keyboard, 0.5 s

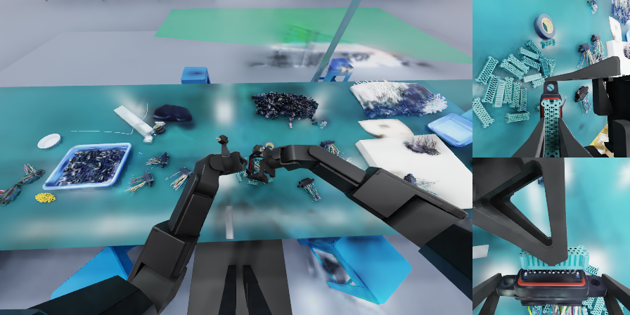R 64 490 240, -75 65 10, 13 -1 99, 93. L 33 466 244, 68 62 39, 70 -71 -10, 12. Base. Camera 628, 0 87 50, 100 0 0

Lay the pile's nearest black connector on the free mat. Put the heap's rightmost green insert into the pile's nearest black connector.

R> x41 L> f3 s3 x12
